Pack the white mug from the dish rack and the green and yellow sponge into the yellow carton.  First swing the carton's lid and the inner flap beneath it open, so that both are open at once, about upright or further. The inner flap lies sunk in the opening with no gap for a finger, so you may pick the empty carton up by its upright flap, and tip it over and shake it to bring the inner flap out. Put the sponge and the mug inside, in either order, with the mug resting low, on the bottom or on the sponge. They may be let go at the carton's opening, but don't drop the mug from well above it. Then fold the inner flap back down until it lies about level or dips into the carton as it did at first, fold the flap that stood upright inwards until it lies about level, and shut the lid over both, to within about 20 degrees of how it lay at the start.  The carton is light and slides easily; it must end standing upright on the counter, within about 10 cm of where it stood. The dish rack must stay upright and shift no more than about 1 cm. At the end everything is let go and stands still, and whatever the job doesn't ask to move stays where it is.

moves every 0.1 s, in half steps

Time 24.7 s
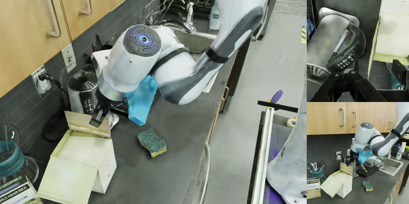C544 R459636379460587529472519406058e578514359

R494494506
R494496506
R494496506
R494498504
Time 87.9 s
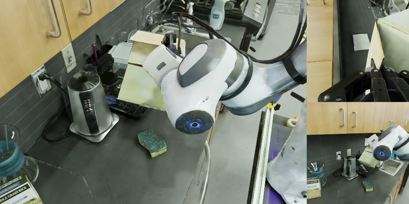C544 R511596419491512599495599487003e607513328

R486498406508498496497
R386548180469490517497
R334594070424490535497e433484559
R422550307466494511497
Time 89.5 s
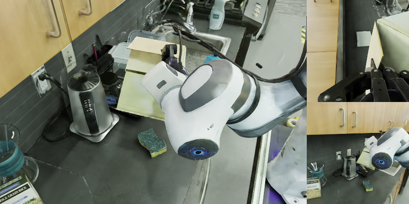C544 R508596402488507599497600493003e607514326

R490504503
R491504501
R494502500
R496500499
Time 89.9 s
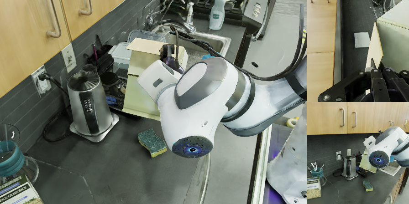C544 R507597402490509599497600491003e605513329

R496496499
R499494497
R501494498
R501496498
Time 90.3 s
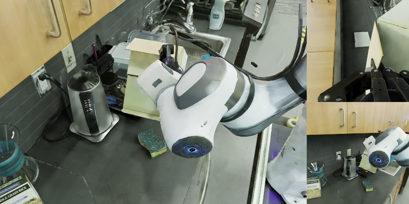C544 R506597402489509599497600491003e605513329

R501496498
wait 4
R504498501
hold
hold
hold
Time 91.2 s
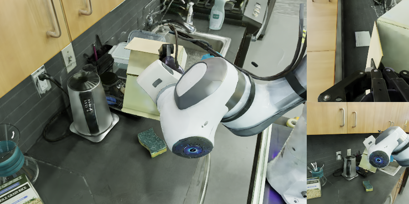C544 R506596402489508599497600491003e605513329

hold
hold
hold
hold
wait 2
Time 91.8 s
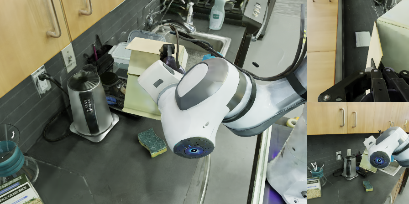C544 R507596402489508599497600492003e606513328

R447546369457500519497
R395590238415500536497
R451548387462500516497
R532486601530502487497
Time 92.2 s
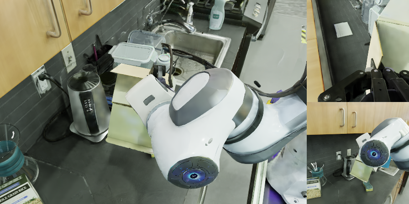C544 R499601382484524596489596474003e606513329

R618452815540508482497
R665444915519510488497
R586474672506506494497e552516461
R494494409510502497497e493502491
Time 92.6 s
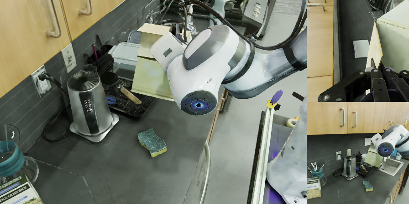C544 R513596424492512599496599488003e608513329

R444504317511494498497
R443508336509492499497e475498506
R470512417
R489514483496506501497
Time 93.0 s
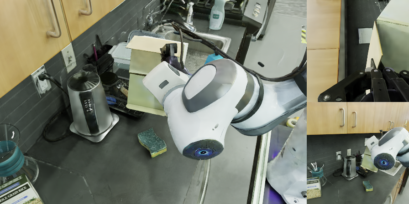C544 R507595401485505599497600494003e609514326

R494514504494510500497
R494512504496508501497
R496510505496508501497
R495508502496506501497
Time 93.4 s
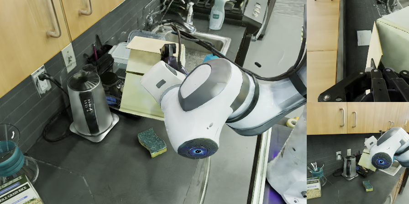C544 R507596402488507599497600493003e606514328

R496506499
R497502497
R499500496
hold
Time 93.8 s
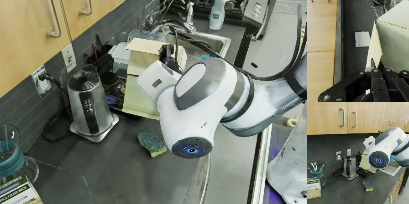C544 R506597402489508599497600491003e604513329

R503496499
R502496501
R502496501
R502496501
R502496501
R502496501
R502496501
hold
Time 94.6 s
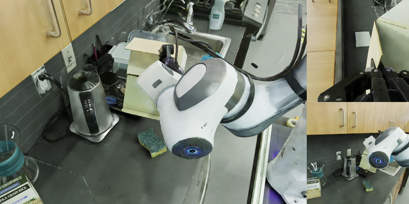C544 R506596402489508599497600492003e605513329

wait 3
R502504501
R502504501
R498506495493498502497
R490506486484498503497
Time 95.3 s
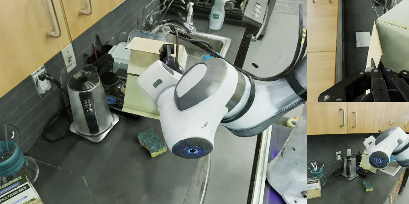C544 R506596402489508599496600491003e606513329

R477512469466496505497
R463510453453494507497
R449506440442490509497
R441504433435488511497
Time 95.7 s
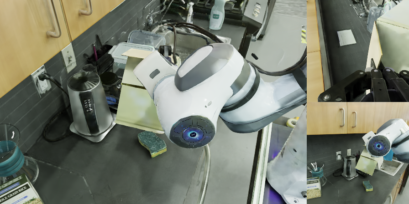C544 R503600395487531594492594468003e611514328

R439504432432488512497
R439508432430488511497
R439510432431488510497
R440514430429486509497
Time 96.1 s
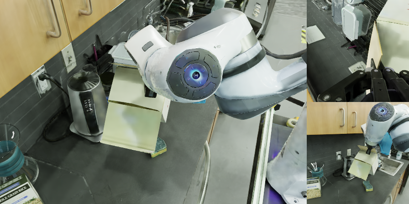C544 R495601385480560577487577437003e618514331

R440516430429486509497
R439518432429486509497
R445522440431488510497
R447528447432490508497
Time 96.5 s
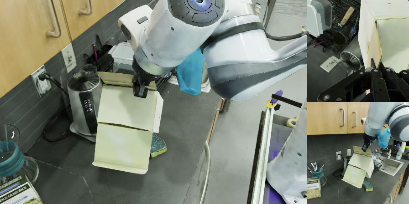C544 R488603375472582550486548413003e620513337

R458542470432490506497
R468554489432492506497
R478566509432494506497
R488574521435494505497
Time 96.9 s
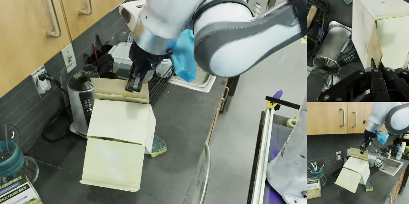C544 R485608373467593518486514402003e618511347

R493578525437494505497
R495578526439494506497
R495576526439496506497
R494576528440496507497
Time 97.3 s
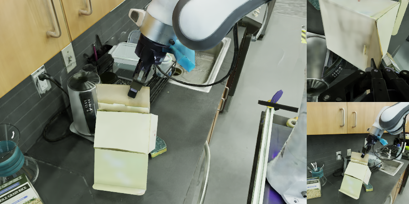C544 R485617377463591485487478403003e613511357

R494574530440496507497
R491572531441496505497
R489570532444496503497
R484568535446496504497
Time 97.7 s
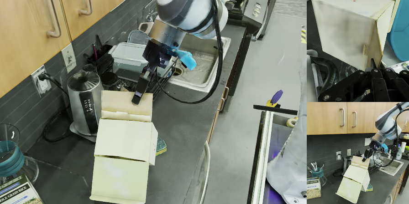C544 R487626380458579456489447416003e604511364

R482574534453494502497
R482578534457494502497
R482586532460494501497
R486590533460496501497
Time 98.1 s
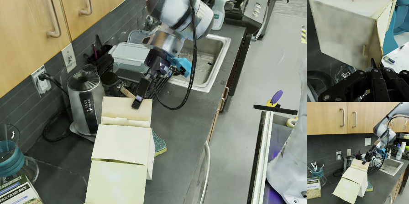C544 R486634381455563436492426433003e586514366

R489594537460496501497
R493594538460496501497
R494592536468496499497
R494592530475496500497
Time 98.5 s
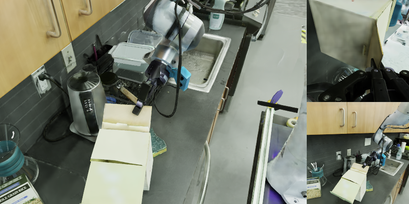C544 R486643384454548425494414449003e566522370

R495584521484494497497
R495576513491494497497
R496562511495496496497
R499552508
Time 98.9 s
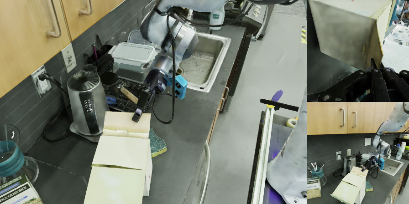C544 R485652385455544423494412453003e556529373

R501540509
R506532508
R506524508
R506520508
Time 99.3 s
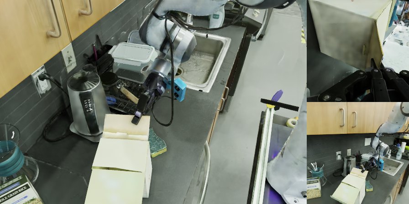C544 R484655385455544422494412453003e554531374

R506518508
R506518508
R508520507
R506518506
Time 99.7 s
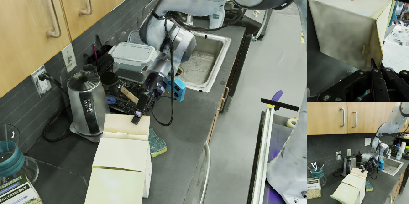C544 R485655386455544422494412454003e553531375

R507516505
R504512501
R502510501
R502508501
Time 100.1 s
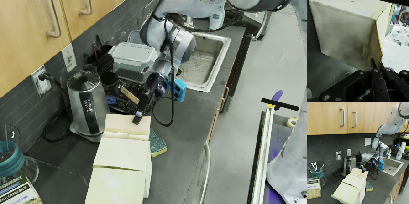C544 R485656386455543421494411455003e552533375

R502508501
R503508499
R503508499503498499514
R502508501503498499510
R502508501503498499508
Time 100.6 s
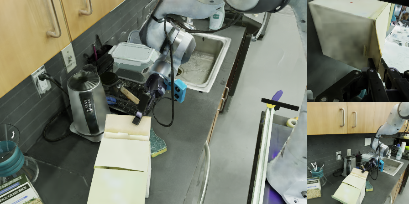C544 R485657386456543421494411455014e552533375

R500502500
R498494499
R498492499
R500492500
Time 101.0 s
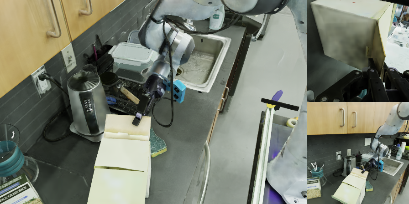C544 R485658386457544421494411454012e551534375

R503492499
R503492499
R503492499
R503492499
R503494499
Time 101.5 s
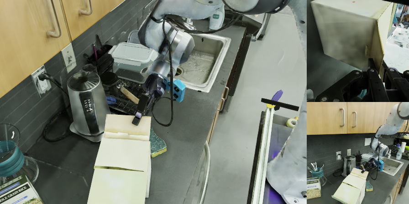C544 R485657387457544421495412453012e551533375

R503496497500502500513
R503498497498502499513
R505498498498502499510
hold
